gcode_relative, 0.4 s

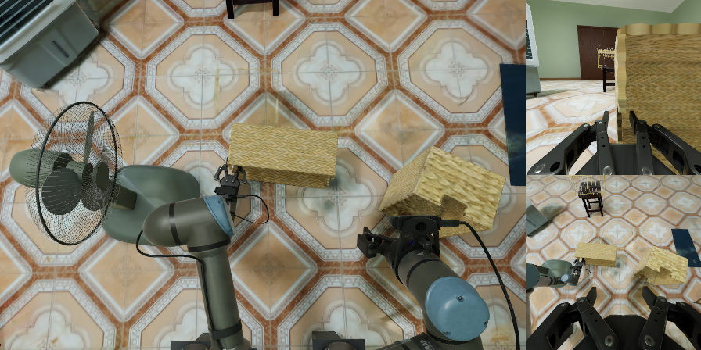R 379 -273 763, 47 1 -88, 0 -100 -1, 88. L 730 129 128, 99 -14 0, -14 -99 0, 44. Camera 310 -18 1588, 24 2 -97, -2 -100 -2

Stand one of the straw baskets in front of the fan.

T2 G91 G1 X0.9 Y-1.0 Z-0.3 A0.0 B0.0 C0.0 S40.2
